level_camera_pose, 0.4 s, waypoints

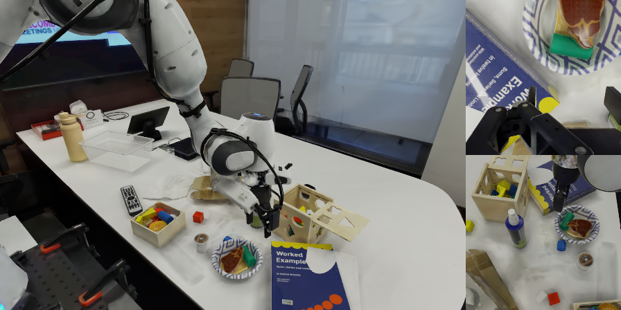R 67 548 620, 3 100 -2, -61 3 79, 73. Camera 669, -1 44 90, 100 1 0
R517637405503600498439503579073

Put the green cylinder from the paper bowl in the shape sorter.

R509644402500600500455500589073
